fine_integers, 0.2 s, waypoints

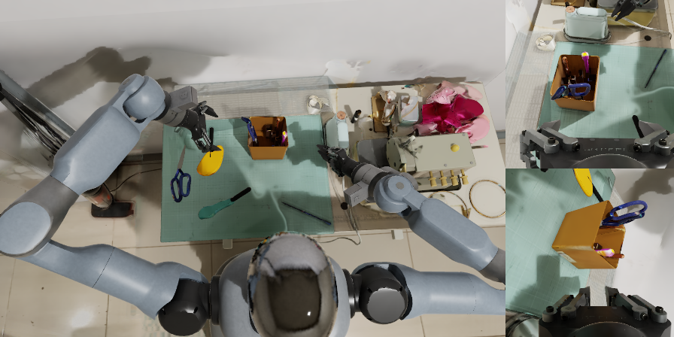R 419 -167 190, 65 47 -59, 55 25 80, 20. L 450 138 284, 4 -50 -87, -100 -7 0, 103. Camera 37 49 1267, 29 0 -96, -5 -100 -1
41892,-16723,19027,12768,21716,11630,2024,44995,13798,28380,20053,-18636,5335,10320

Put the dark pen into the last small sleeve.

35996,-19757,13309,18016,21198,11196,2098,45004,13776,28378,20050,-18652,5329,10320
